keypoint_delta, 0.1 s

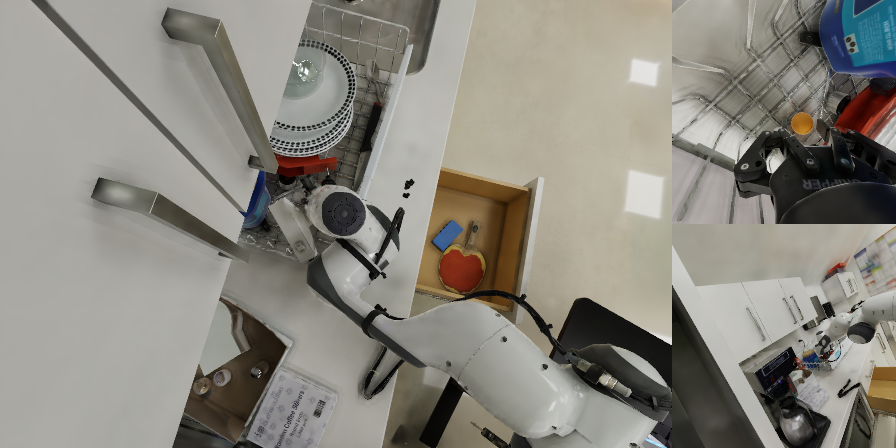R -50 906 240, -18 94 29, -48 -35 80, 56. Camera 938, 0 98 20, 100 0 0

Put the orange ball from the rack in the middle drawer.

R499502501499501496498497505
